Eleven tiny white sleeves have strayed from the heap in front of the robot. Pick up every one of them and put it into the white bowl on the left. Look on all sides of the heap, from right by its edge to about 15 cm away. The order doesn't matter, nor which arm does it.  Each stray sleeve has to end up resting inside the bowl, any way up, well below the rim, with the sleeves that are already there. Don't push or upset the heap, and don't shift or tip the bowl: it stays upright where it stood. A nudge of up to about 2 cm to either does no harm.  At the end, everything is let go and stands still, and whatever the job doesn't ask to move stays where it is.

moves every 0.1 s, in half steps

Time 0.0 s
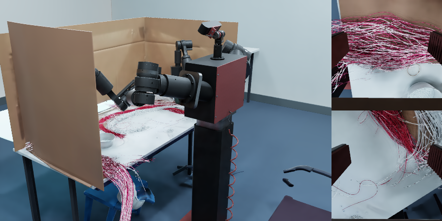C521 R520686813501600497598499520086e545656771 L402669617498600497418500557087e447638647

R490504490
R483508483
R459516460500492500500 L504502502
R439522440500486500500
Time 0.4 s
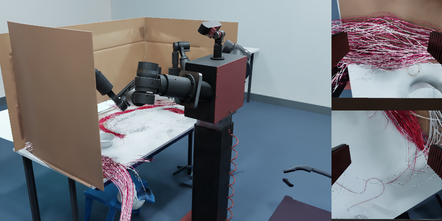C521 R514688807501600498598499522086e544656765 L402669617498600497418500557087e447638647

R430526420500482500500e481498415
R426530411501478502500e485498415
R426532401501478502500
R430530400501476502500
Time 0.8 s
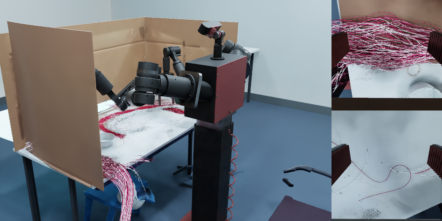C521 R498694789500600499594500535086e541656749 L402669617498600497418500557087e447638647

R435530399500476500500
R439530396500480500500e514508468
R450526400500484500500e517512483
R462526414502484499500
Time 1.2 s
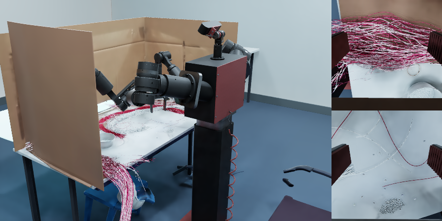C521 R485699769499600500589501546086e543656741 L402669617498600497418500557087e447638647

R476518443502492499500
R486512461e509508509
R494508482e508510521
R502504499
